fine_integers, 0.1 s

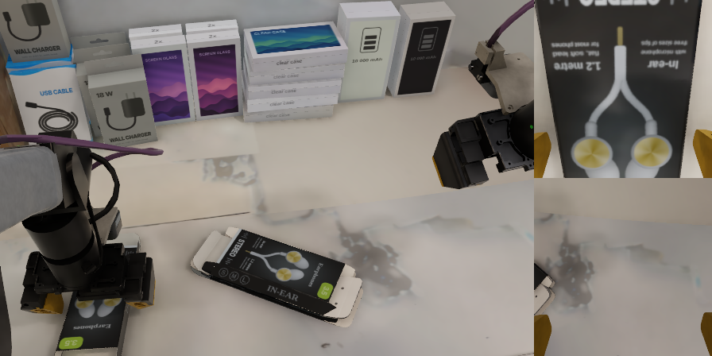R 271 -274 216, 48 -1 -88, 1 -100 2, 93. L 319 193 40, 6 -3 -100, -19 -98 2, 92. Camera -77 76 620, 68 -18 -71, -25 -97 0
27082,-27381,21643,30324,236,7692,9257,31917,19297,3965,31010,-2900,903,9196

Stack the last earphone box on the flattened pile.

27057,-27359,21634,30345,225,7680,9300,31917,19297,3965,31011,-2896,903,7020
